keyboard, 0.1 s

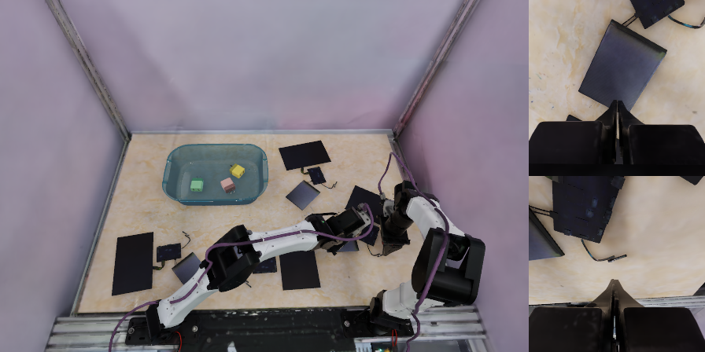R 404 902 343, 0 100 -2, 99 0 -11, 0. L 246 914 376, 46 81 36, 55 6 -84, 0. Camera 949, 2 82 57, 100 -2 0

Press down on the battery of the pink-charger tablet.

L> d2 f1 w1 l1
